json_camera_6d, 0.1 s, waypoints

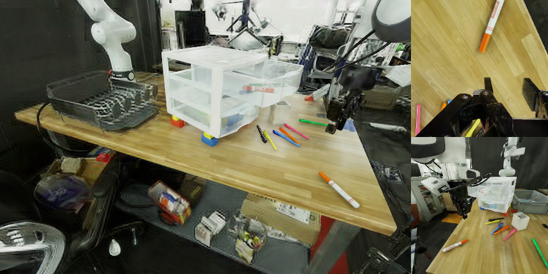R 356 -27 545, -7 87 50, -82 23 -52, 37. Camera 445, 1 -84 -54
{"arm": {"position": [0.356, -0.027, 0.545], "rotation": [0.569, 0.444, -0.692, -0.819, 0.233, -0.524], "gripper": 0.037}}

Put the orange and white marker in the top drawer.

{"arm": {"position": [0.373, 0.030, 0.550], "rotation": [0.484, 0.447, -0.752, -0.874, 0.214, -0.436], "gripper": 0.037}}
